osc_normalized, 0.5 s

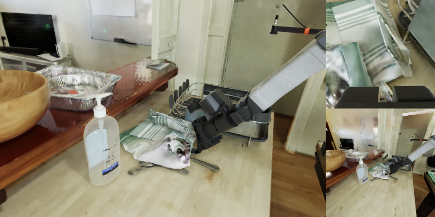R 459 -55 17, 61 -27 -74, -40 -92 0, 0. Camera 325 557 474, 38 -81 -44, -90 -44 4

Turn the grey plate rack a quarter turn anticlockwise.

[-0.048, 0.076, 0.203, 0.006, -0.038, -0.044, 1.00]
